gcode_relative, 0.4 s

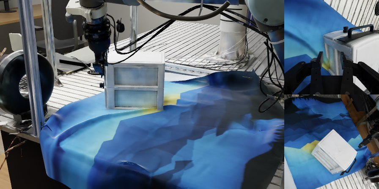R 712 149 198, 21 -46 -86, 29 -81 50, 42. Camera 33 1107 564, 44 -82 -37, -88 -48 1

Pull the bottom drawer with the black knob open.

G91 G1 X19.5 Y7.8 Z-10.3 A-3.9 B-1.0 C1.6 S41.6
